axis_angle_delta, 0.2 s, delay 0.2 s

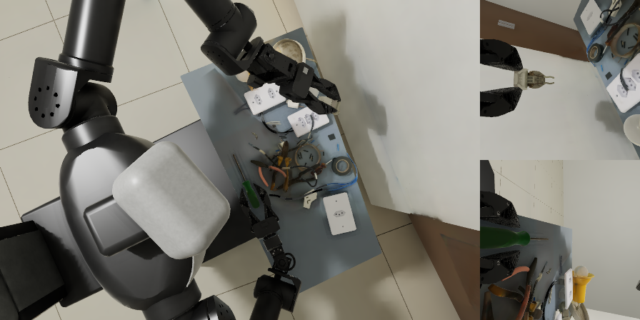R 207 -66 14, 3 97 -24, 100 -3 0, 37. L 507 43 265, 58 -63 -51, 70 71 -8, 23. Camera 217 -17 1257, 0 4 -100, 90 -44 -1

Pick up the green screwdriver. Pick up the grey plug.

right position: 0.0 0.0 1.3; rotation: 0.29 0.69 -0.66 0.2
left position: 0.0 0.0 0.0; rotation: -0.83 0.44 -0.33 0.1; gripper: 1.1
